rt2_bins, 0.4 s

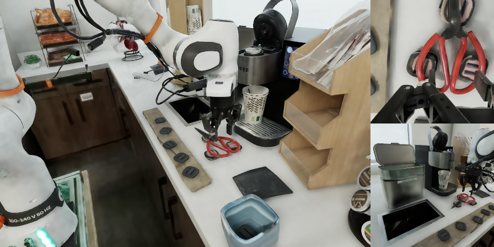R 548 -7 65, 0 0 -100, 100 10 0, 51. Camera 206 -551 478, 32 81 -49, 91 -42 -9

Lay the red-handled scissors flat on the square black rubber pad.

0 130 126 116 128 131 129 100
